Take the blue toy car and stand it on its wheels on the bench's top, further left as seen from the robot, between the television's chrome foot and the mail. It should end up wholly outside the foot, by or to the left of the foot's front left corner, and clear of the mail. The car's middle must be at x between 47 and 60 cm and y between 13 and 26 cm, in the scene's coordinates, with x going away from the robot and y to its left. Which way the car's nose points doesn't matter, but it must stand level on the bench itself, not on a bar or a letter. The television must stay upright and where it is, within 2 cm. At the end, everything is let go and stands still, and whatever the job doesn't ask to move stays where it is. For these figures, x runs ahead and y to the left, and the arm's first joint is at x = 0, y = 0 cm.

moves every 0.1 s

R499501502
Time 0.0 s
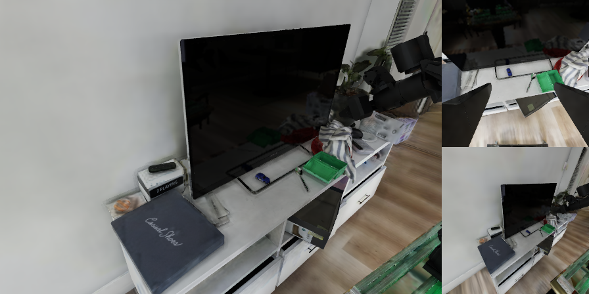C532 R597572412464565568588498548087

R494503507500499500500
R488507516499498499500
R483511524499496499500
R478517531498495499500
R474523536498495498500
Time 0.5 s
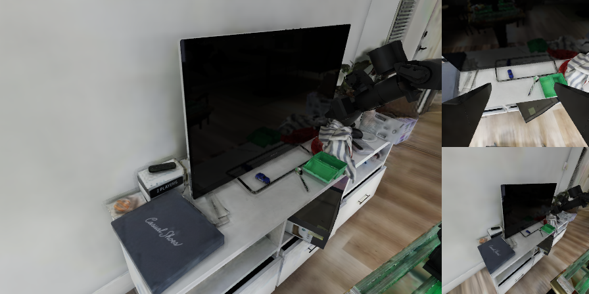C532 R591577421463566565586498551087

R471528540498495498500
R469536543498494498500
R468545545498493499500
R469552545498493499500
R470558543497492499500
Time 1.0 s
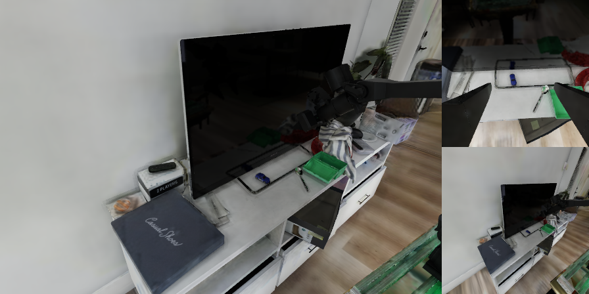C532 R574601444458571557580498561087

R471565539497492498500
R473570535498492498500
R476573530498493499500
R479573524498493499500
R483572518498493499500
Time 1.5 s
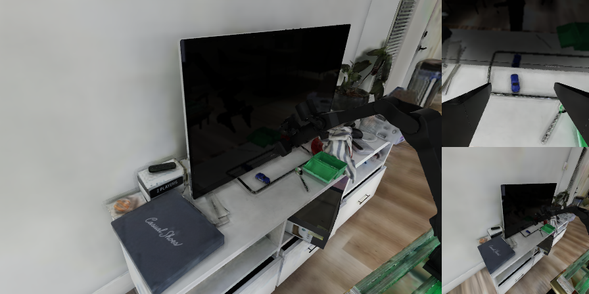C532 R563637458454575548572499570087

R487568513498494500500
R489562508498495500500
R493554504499496500500
R495545502500496500500
R496533501500496500500
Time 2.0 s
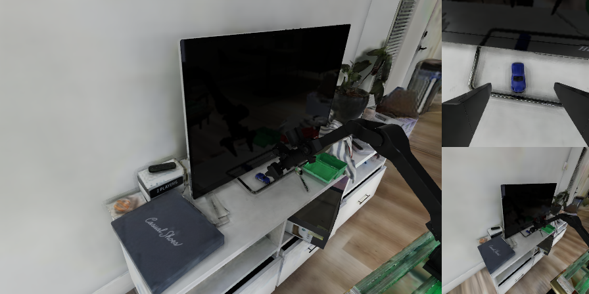C532 R559665461451576542566501575087

R497519500
R498506500
hold
hold
hold
hold
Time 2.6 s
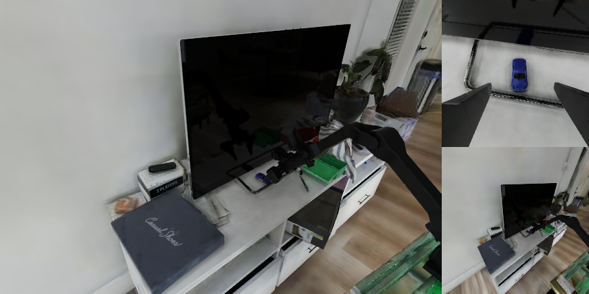C532 R559669461450576542565501576087

R496504503500500500472
R492508505500500500472
R494506503500500500486
R494506503500500500507
R492509504
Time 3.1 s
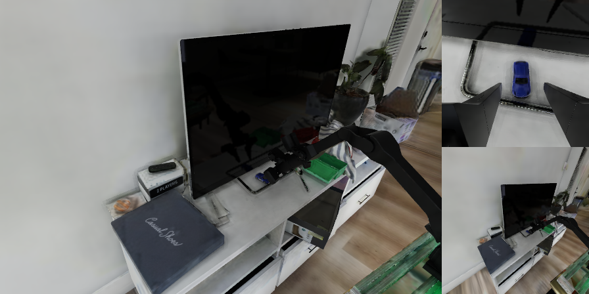C532 R556672462450576542565501576057

R495507504
R494507504
R494509506
R493511507
R493510506
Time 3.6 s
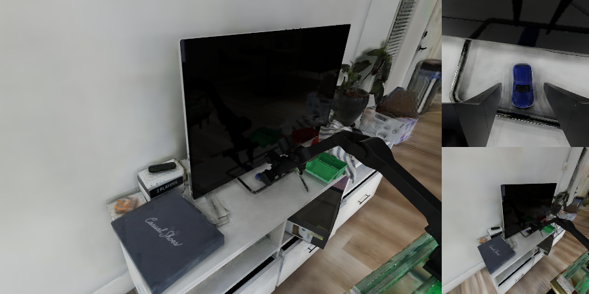C532 R553676465450576541565501576058

R495506504
R496504503
R498503502
R499501502
R500500500500500500460
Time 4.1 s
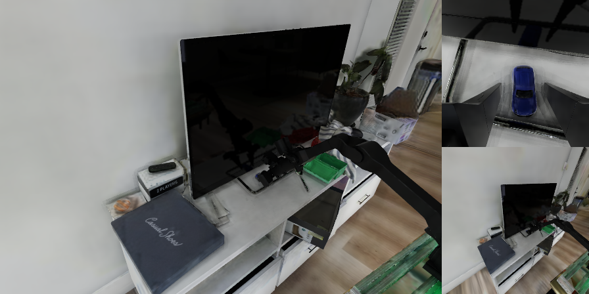C532 R551678466450576541565501576050

R500500500500500500460
R500501499500500500475
R500500500500500500491
R500500500500500500492
R501500501500501500492
R500493500
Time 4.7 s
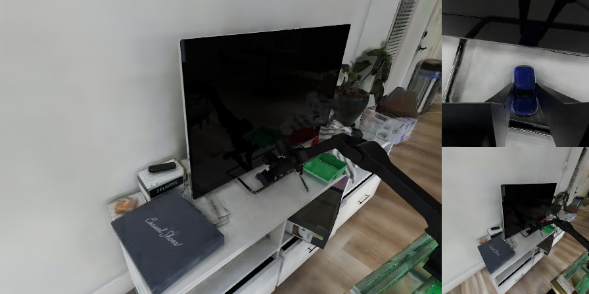C532 R552678466450576541565501576027

R499486500
R496475495
R494467490
R496478492
R498492497
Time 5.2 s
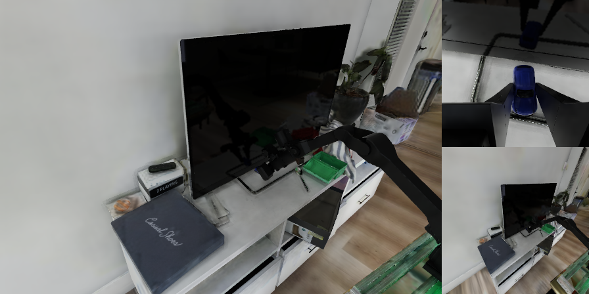C532 R549667463450576542565501576027

hold
hold
hold
hold
R495502493
R482506474500498500490
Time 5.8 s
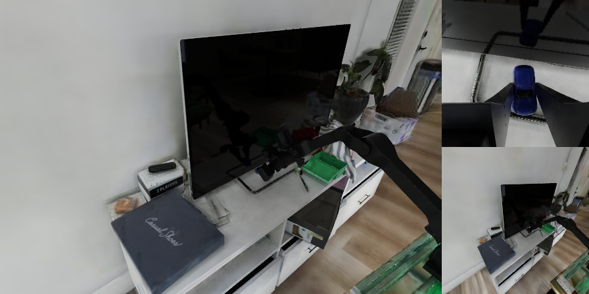C532 R549668461450576542565501576027

R468510449499497499490
R460511431500496500490
R466510427500496500490
R476508435500497500490
R487504458
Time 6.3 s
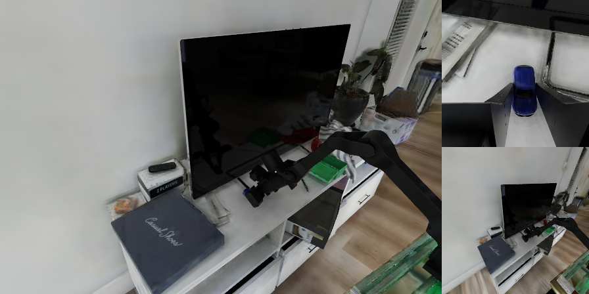C532 R534673430448577538560501580027

R496501482
R499499497
hold
R499498501
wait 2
R500502500
R499504499
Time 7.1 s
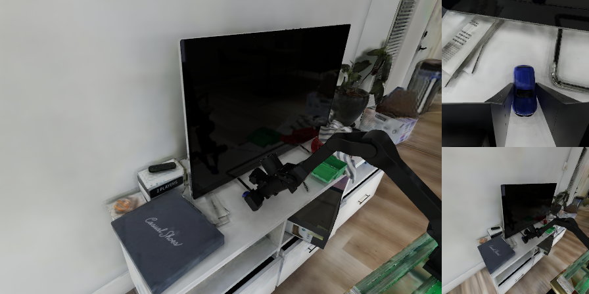C532 R534673427448577539561501580027

R500505500
R501505500
R500505501
R501505501
R500505500
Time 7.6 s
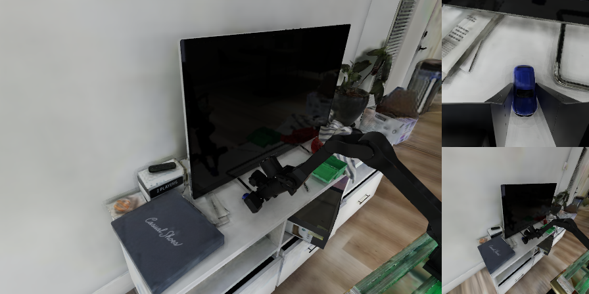C532 R534676427449577539561501580027

R500504500
R500505500
R500503500
R500503500
R500504500
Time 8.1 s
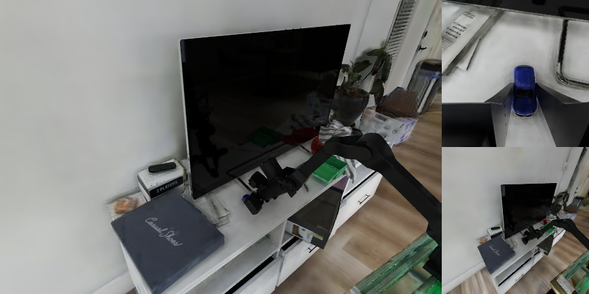C532 R534677427448577539561501580027

R499503500
hold
hold
hold
hold
R500500501501499501523
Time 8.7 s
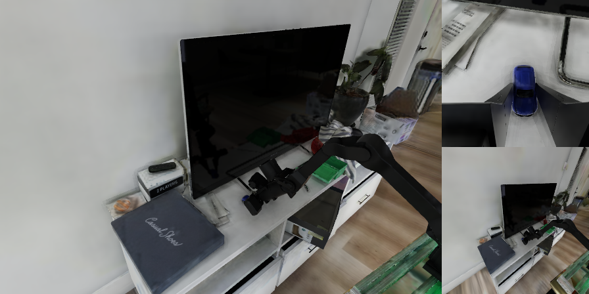C532 R533678427448576539560501580029

R500500500500499500523
R501500500500500500516
hold
hold
hold
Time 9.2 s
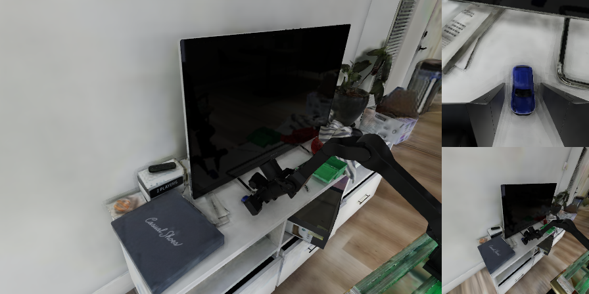C532 R534678428448576539560500580048

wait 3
R502493498
R504485496
R508471494500500500539
R511464492500500500539
R512460491500500500525
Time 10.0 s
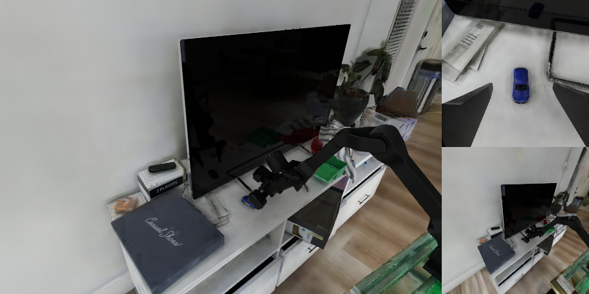C532 R537666425448576539560500580085

R513460491
R508476494
R502492498
hold
hold
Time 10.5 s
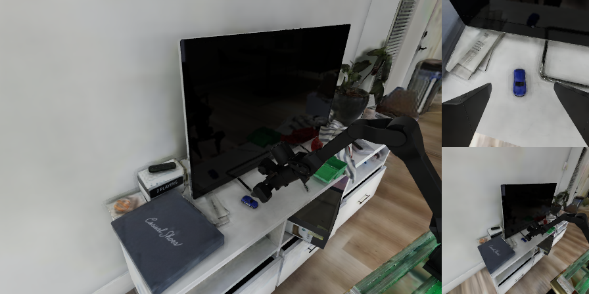C532 R539658423448576539560500580086

hold
hold
hold
hold
hold
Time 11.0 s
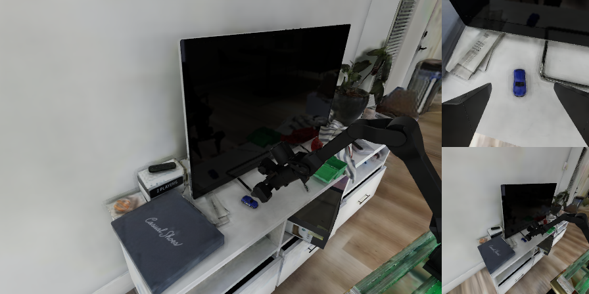C532 R539658423448576539560500580086

hold
hold
hold
hold
hold
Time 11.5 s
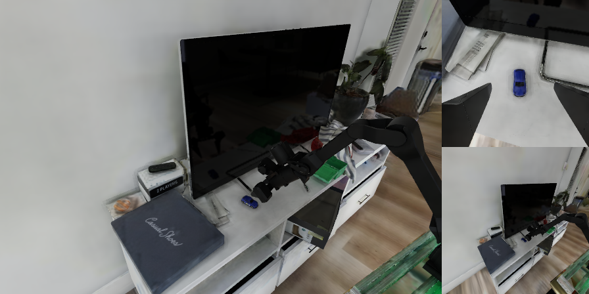C532 R539658423448576539560500580086

done
